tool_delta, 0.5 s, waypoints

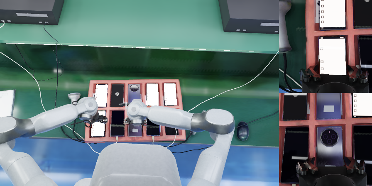R -9 1261 465, -6 98 17, 100 5 4, 81. L -222 1267 472, 0 99 14, 100 0 0, 81. Camera 1314, 1 88 47, 100 -1 0

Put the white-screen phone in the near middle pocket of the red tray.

R495502521496499500506 L497501516501500499506
